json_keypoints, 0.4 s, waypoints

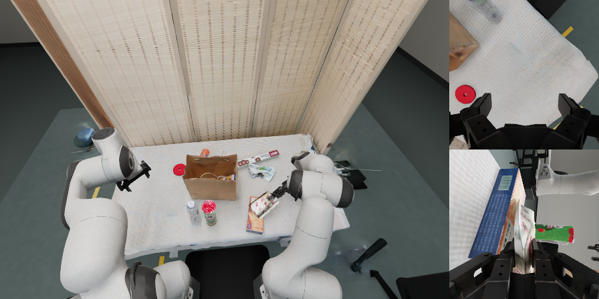R 421 -266 90, -46 86 -22, -11 19 98, 18. L 391 382 373, 0 0 -100, -71 70 0, 85. Camera -55 0 1165, 62 -1 -79, -3 -100 -1
{"right": {"points": [475.9, -369.6, 116.2, 423.2, -269.9, 71.3, 419.1, -262.6, 108.1]}, "left": {"points": [391.5, 381.8, 493.4, 353.6, 418.8, 373.6, 428.3, 345.0, 373.2]}}

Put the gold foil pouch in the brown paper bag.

{"right": {"points": [528.6, -339.6, 306.4, 470.6, -268.6, 226.8, 467.2, -247.0, 257.4]}, "left": {"points": [391.5, 381.7, 493.4, 353.7, 418.6, 373.6, 428.2, 344.9, 373.2]}}
